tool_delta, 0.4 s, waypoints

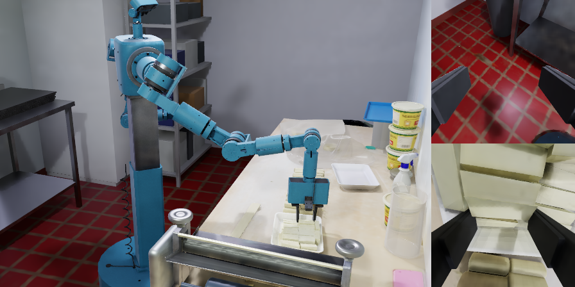R 333 837 1485, -1 100 0, -100 -1 6, 53. L -8 947 2659, 67 69 26, 34 1 -94, 72. Base. Head -46 49. Camera 876, 0 34 94, 100 0 0

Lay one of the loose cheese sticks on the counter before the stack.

R496502478499499500497 L500500500500500500500 B500500500 E501500
